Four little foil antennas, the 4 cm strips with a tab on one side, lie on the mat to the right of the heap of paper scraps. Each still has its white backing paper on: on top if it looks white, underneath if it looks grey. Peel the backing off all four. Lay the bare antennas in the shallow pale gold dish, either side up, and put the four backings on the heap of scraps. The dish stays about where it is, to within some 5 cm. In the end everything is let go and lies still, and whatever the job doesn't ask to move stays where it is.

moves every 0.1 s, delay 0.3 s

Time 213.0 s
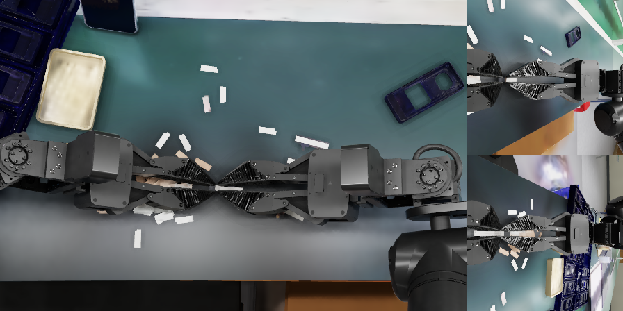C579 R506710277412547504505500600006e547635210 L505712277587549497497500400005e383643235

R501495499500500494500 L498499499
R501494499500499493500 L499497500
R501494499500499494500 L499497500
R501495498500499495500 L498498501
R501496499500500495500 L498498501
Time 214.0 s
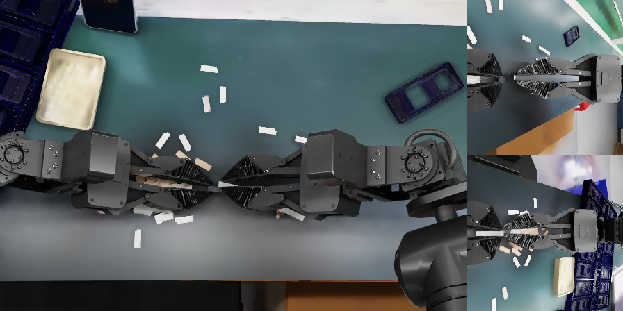C579 R508705277426567504505500600006e555627199 L504709276587550497496500400005e380642237

L499500501
hold
hold
hold
hold
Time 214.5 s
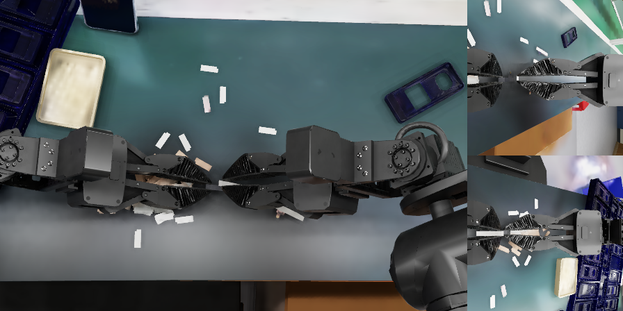C579 R508703277429570504504499600006e558624196 L503708277587549497497500400005e378642238

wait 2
R496500500499500497500 L494497501500500501500
R492500500499500494500 L489494502500500502500
R488498500501499493500 L487493503501500503500
R486499499500499493500 L488492504
R485499499500499494500 L487493505500500502500
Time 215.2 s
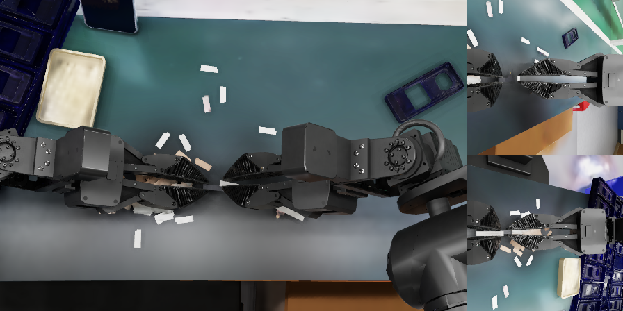C579 R507703277433574503505500600006e558624196 L501707277586551497497500400005e376641238

R484499500500499494500 L486495505500500503500
R484499500500500493500 L486493506
R485498501501500495500 L489494504500500501500
R485498500501499496500 L488497506500500502500
R487500501500500495500 L488496506
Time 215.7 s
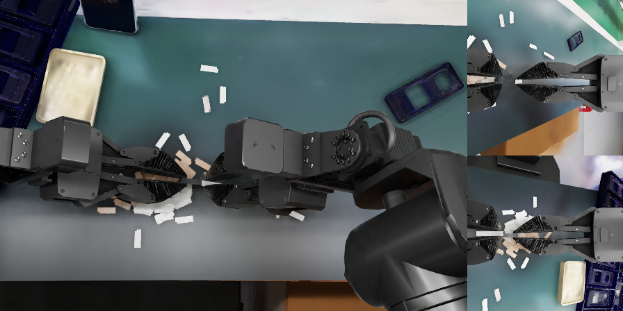C579 R502704277443582502505500600006e557625196 L495704278584554497497500400005e371639239

R484499501500500495500 L487496508501500502500
R484499500500499495500 L486497507
R485499500500499495500 L487496506500500502500
R485500500500499495500 L486497507
R486500500500499495500 L487496508500500502500
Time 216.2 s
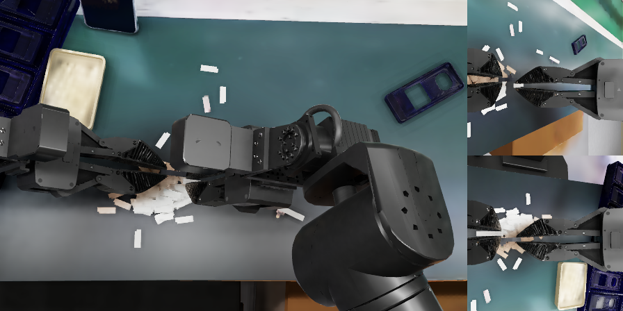C579 R496704277452588503505500600006e555627198 L488703281582557497496500400005e366637240

R487501500500499495500 L487497508
R488501500500500495500 L487497508501500501500
R487501500500500495500 L486498508
R487501500500499496500 L486498508500500502500
R488501500500499496500 L487498508
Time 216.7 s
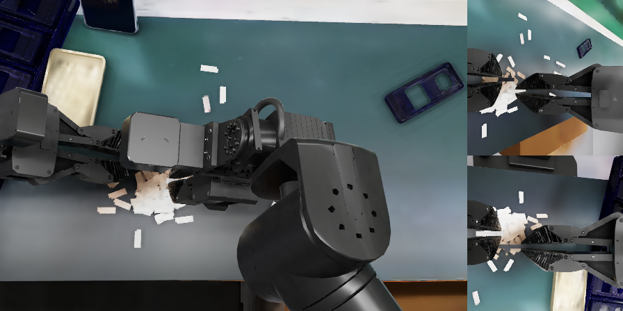C579 R492705278462592502505500600006e553630202 L482702284580560497497500400005e362635241

R491502500500500496500 L488498509
R492503500500499497500 L487499509500500501500
R493504499 L486500510500499502500
R495505499500500498500 L486499510
R496505500500500497500 L487499508501500501500
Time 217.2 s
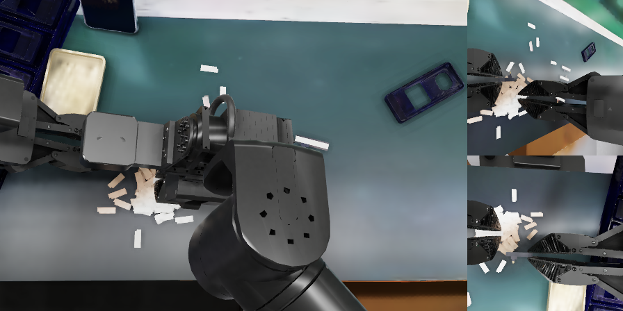C579 R488706278469595502504499600006e549633206 L475702287579562497496500400005e359633241

R495505499500500497500 L487499508501500502500
R496503500500500499514 L487500509
R497501499500500500513 L488499510
R499500500500500500510 L486501510
L486501510
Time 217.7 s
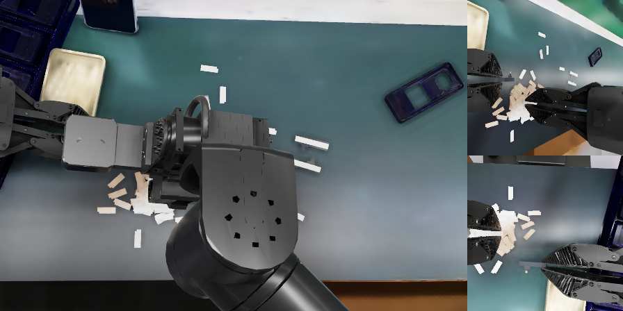C579 R486709278473596502504499600008e547634208 L469702291577564498497500400005e356631242

L486501509
L492500506
L492501506
L492500506
L489501508
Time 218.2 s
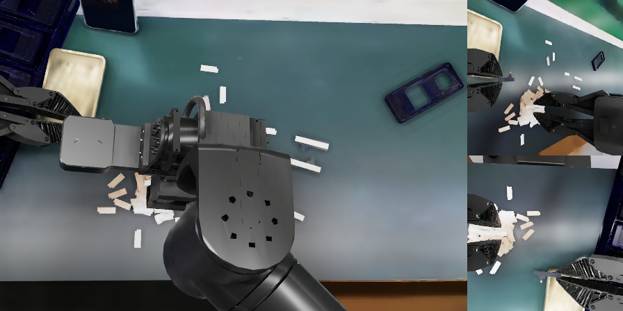C579 R486709278473596502504499600017e547635208 L463702295577564498497501400005e353629243

L490500507
L491501507
L493500506
R500498500 L493500505
R500497500 L494500505
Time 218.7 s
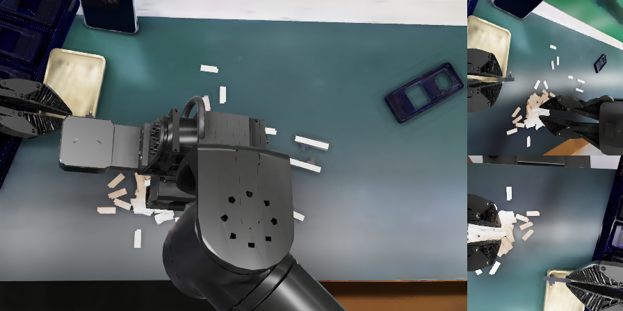C579 R486709278473596502504499600017e547635208 L460702297577564498497501400005e352629243

R500496500 L494501505
R501496500 L495500505
R501496500 L495500504
R502496501 L495500504
R502497501 L495501504
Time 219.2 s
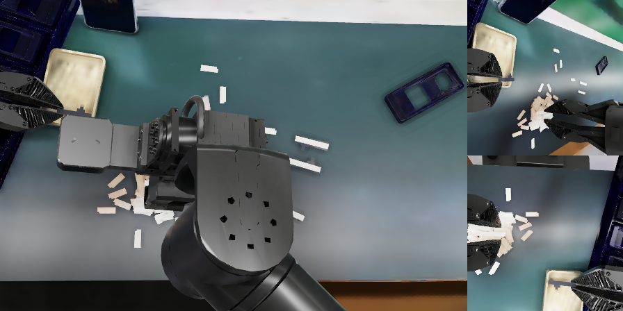C579 R485707277473596502504499600017e547635208 L457703299577564498497501400005e351628243

R502497501 L496500504
R502496501 L496500503
R501495501 L496500503
R501495502 L496500503
R501495501 L496500504
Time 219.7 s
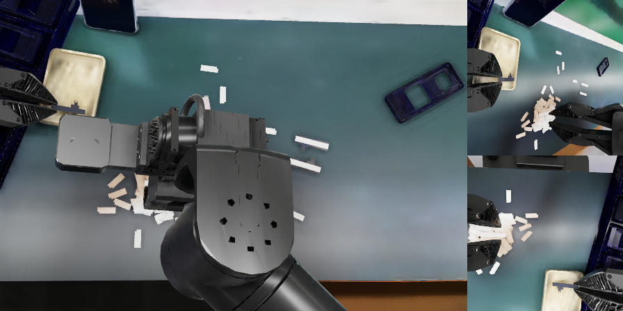C579 R485706277473596502504499600017e548634208 L455703300577564498497501400005e351628243

R502495501 L496500504
R502495501 L496500504
R502497501 L497500502
R502499501 L498500502
R502500501
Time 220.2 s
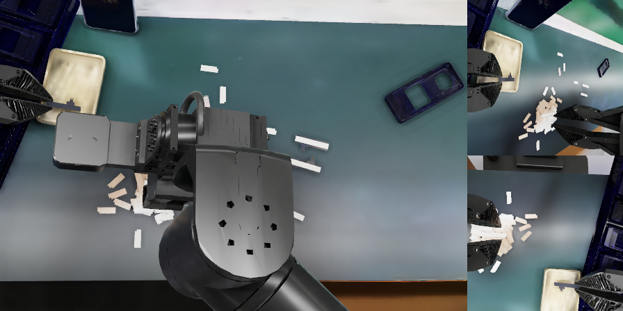C579 R485704277473596502504499600017e548634209 L454703301577564498497501400005e351627243

R502500501
R502500501
hold
hold
hold
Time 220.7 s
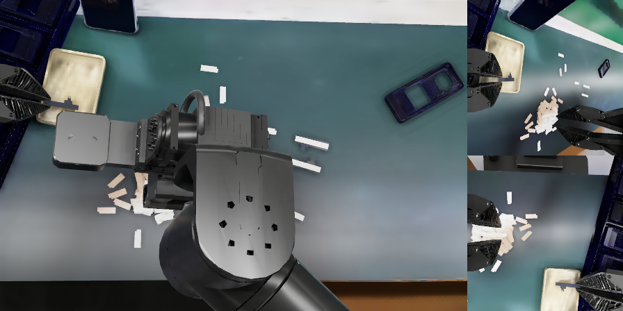C579 R486703277473596502504499600017e548634209 L453703301577564498497501400005e351627243

hold
R511503500499504498500e502499498
R541512497497512492500e507494492
R574519491495521486500e514489486
R592520484495525482500e517486483
R586514482496523483500e516486484
R559507485498515489500e511490489
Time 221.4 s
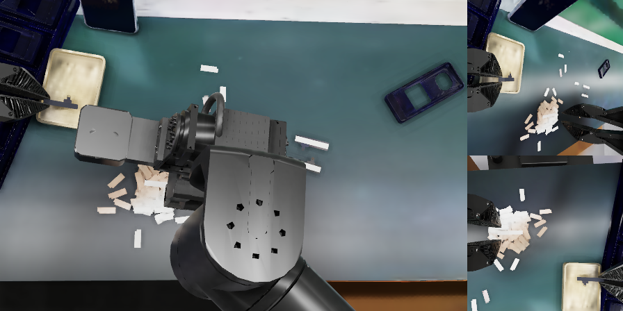C579 R501707276483599502520501598017e550632207 L453703301577564498497501400005e351627243

R526503493499506495500e505495495
R505501497
hold
hold
hold
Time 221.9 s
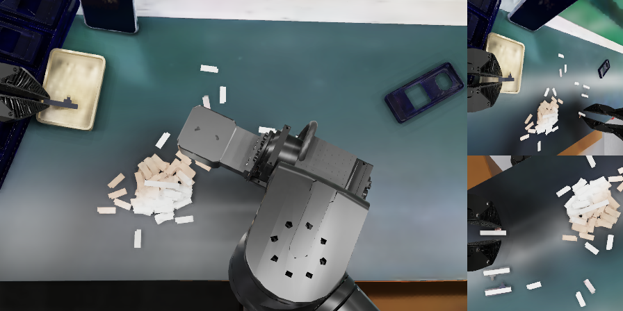C579 R526710271501600501541499591017e555628202 L453703301577564498497501400005e351627243

hold
R500503500 L502501499
R500506500 L503503499
R500508500 L504505499
R499508500 L503506499
R500505499 L502504499
R500502499 L501503499
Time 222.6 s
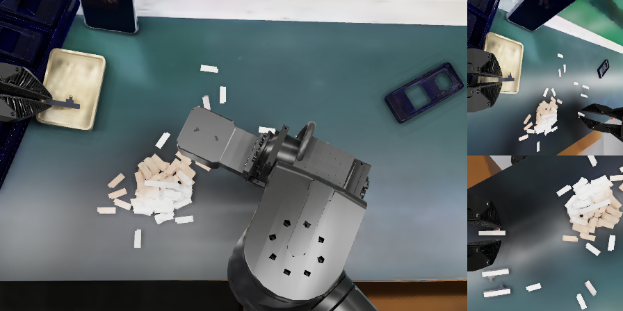C579 R526712271501600501541499591017e555628202 L454704302577564498497501400005e351627243

R500500499500501500495 L500502499500500500517
R499500500500501500495 L500502498500500500517
R499500500500500500492 L500502498500500500514
R499500500500500500493 L500502499500500500506
R500500500500500500494
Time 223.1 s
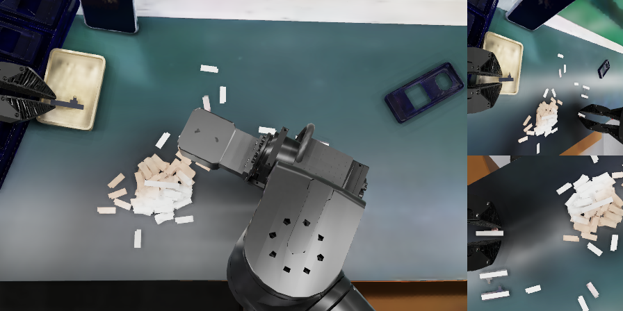C579 R526713271501600501542499591014e554629201 L455704302577564498497501400016e352628244

R500500500500500500495
R500500500500500500495
R500500500500500500495
R500500500500500500495
R499496500502496506505 L500494500
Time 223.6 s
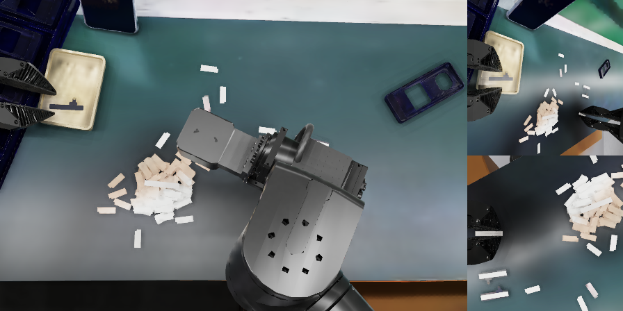C579 R526713271501600501542499591006e555628200 L455705301577564498497501400021e352628243

R498491500505492512500 L500488500
R503492501505495510500 L504489497
R502496501503497507500 L508494495
R498498501502497507500 L511498492500500498500
R498498501502497506500 L513499490
R499499502502498505500 L511500491
R498499501501498504500 L511499491499501499500
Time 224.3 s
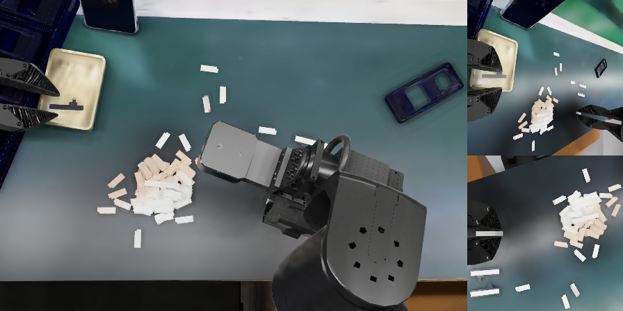C579 R523711272483598507532499595006e557624193 L457702299578563498497501400021e352628243

R499499501501498504500 L512499491500501498500
R498499502501497504500 L513499491
R499500502501498504500 L513500490500500498500
R498499501501498504500 L513500490
R499499501501498504500 L513500490
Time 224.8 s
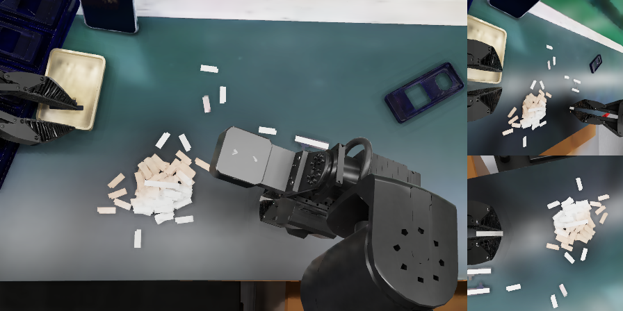C579 R521710273474596508527499596006e558622190 L463702295579561498497501400021e353630242

R498500501501498504500 L513499490499500498500
R499500502501498504500 L513499491
R498499501501498504500 L513501491500500498500
R498499502501498504500 L514500491
R497499501501498504500 L513501490500501498500
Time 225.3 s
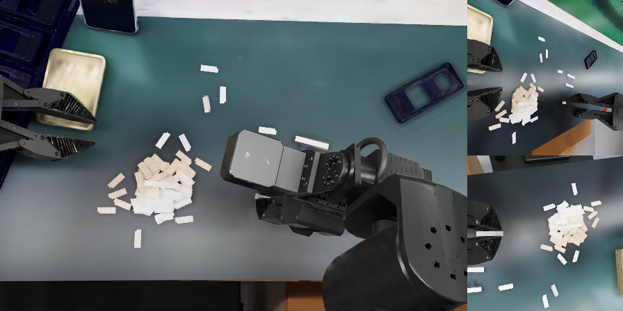C579 R519710274467594508522499598006e558622190 L469702291581559498497500400021e355632241

R498499502501498504500 L513500491
R498499502501498505500 L512501492499500498500
R498500502500498504500 L513501492
R499499503501498504500 L513502492500500498500
R497498502501498505500 L513502492
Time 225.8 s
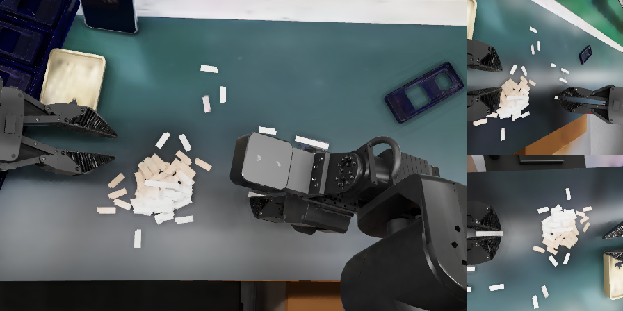C579 R517709274459591508517499598006e559621190 L475702287582557498497501400021e358634239

R498500502500498504500 L512503492499500498500
R498500502500498504500 L513503493
R497499502501498504500 L513504493500500498500
R497499501501498504500 L514502493
R497498502501498504500 L512503492499500498500
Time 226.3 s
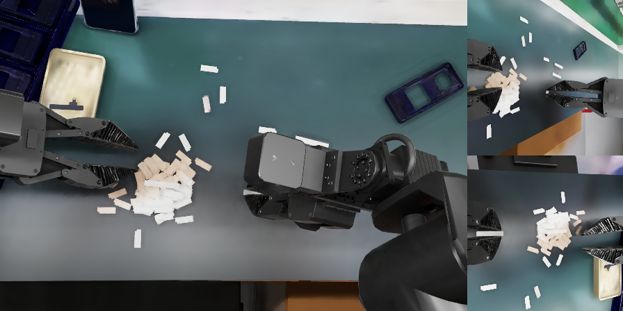C579 R515709275451587507513499599006e559622191 L482703283584554497497500400021e362636238

R497499502500497505500 L513503494
R496499502500497506500 L512505495500500499500
R496499502500497506500 L514504495500500498500
R496499502500497505500 L514504494
R496499502500497505500 L513505494
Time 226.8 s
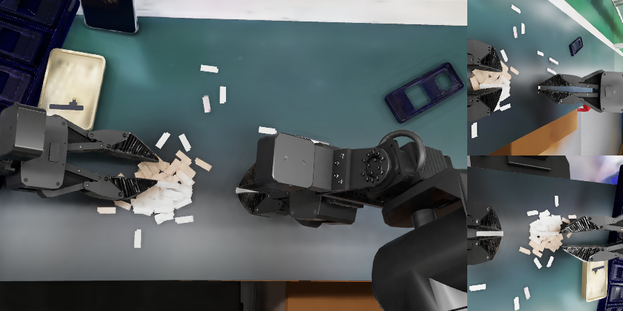C579 R513708276444583505508499600006e559622193 L488705280586552497497501400021e366638237

R496499501500498505500 L511503495500500499500
R496502501500499507500 L511505497
R495503501500500509500 L512507498
R495505501500501509500 L514506497
R495505501500500509500 L514506498
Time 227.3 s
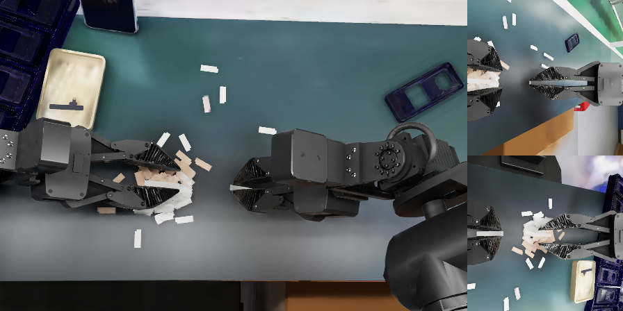C579 R511707276435576503504499600006e558624196 L494707278587550498497500400021e371640237

R494505501500500513500 L513506499
R495505502500501515500 L513505500
R497506502500501512500 L510504500
R497505502500501513500 L507504500
R497504502500501517500 L505505501
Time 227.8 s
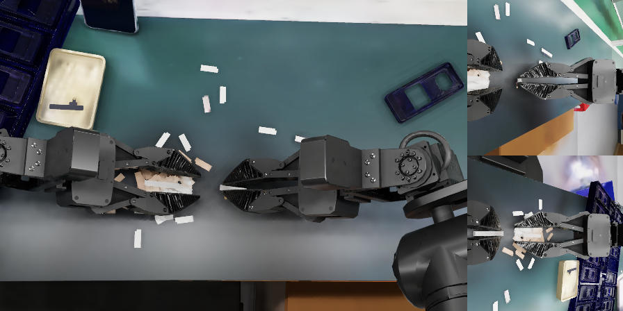C579 R507709276421561503503499600006e553629202 L501710277587550497497500400021e377642237

R498505502499501511500 L505505501
R499503504499501503500 L506503501
R500498503 L503502501500500500495
L501500501500500500495
L499500501500500500490
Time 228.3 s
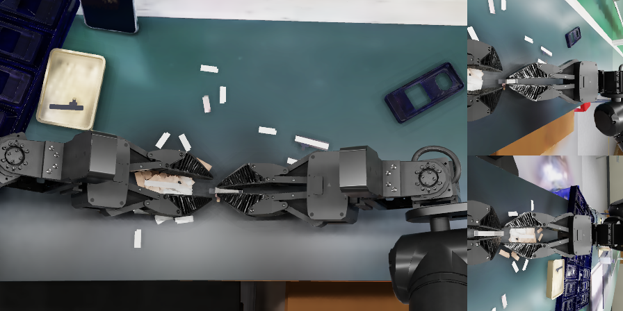C579 R506711276411546504504500600006e547635211 L504712277587550497497500400021e381642238

L500499501500500500491
L500500501500500500492
L500500501500500500494
L500500501500500500495
L500499501500500500495
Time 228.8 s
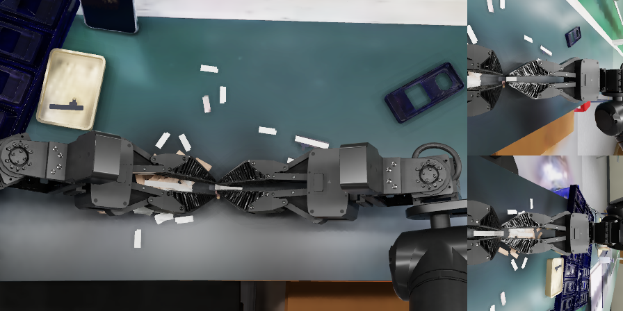C579 R506711277411546504504500600006e547635211 L505712277587550497497500400010e382642238

L500499501500500500495
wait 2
R501497500500500497500 L500500500500500500505
R502495500500500494500
R502495500501500496500
R501495499501500496500 L499499500
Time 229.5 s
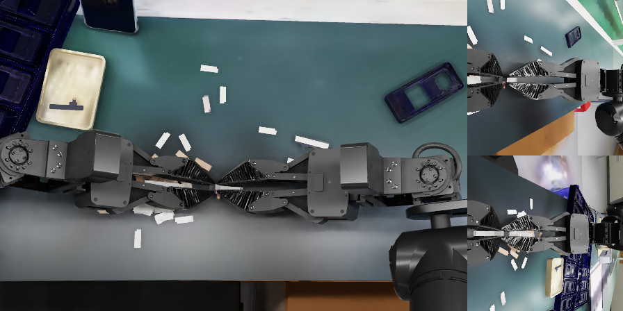C579 R506710277412547504504501600006e548634210 L505712277587550497497500400005e381642238

R501495500500500494500 L499497500
R501494500500499493500 L498497500
R500494500500500494500 L498498500
R500495499501500495500e511489492 L498499500e496497506
R501496499501499495500e510490494 L498499501e496497507
